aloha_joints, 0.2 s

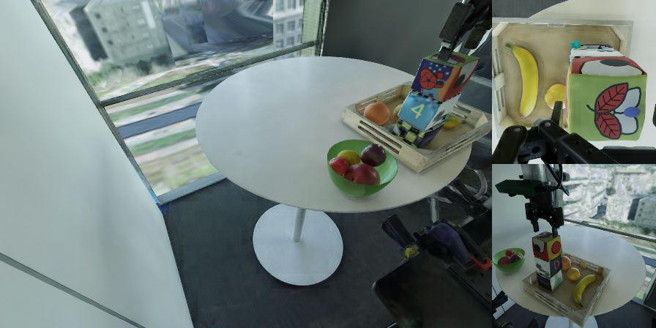R joints -21 -15 9 -141 2 127 -15, 439 -92 258, 0 0 -100, -4 100 0, 88. Camera 143 533 496, 66 -24 -71, -42 -90 -9
[-0.367, -0.257, 0.161, -2.469, 0.037, 2.210, -0.255, 1.00]

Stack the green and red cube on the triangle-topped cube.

[-0.367, -0.368, 0.145, -2.423, 0.047, 2.040, -0.273, 1.00]
